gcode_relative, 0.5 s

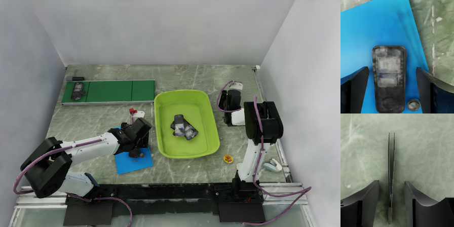R 470 -326 19, 87 -18 -45, -20 -98 0, 35. L 237 133 46, 63 -2 -77, -8 -100 -3, 67. Camera -184 8 942, 53 -3 -85, -2 -100 2

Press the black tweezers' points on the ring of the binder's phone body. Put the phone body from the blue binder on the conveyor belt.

T1 G91 G1 X0.5 Y-0.2 Z0.4 A0.0 B0.0 C0.0 S33.8
T2 G91 G1 X-0.3 Y-0.1 Z-0.4 A0.2 B0.1 C0.0 S67.9
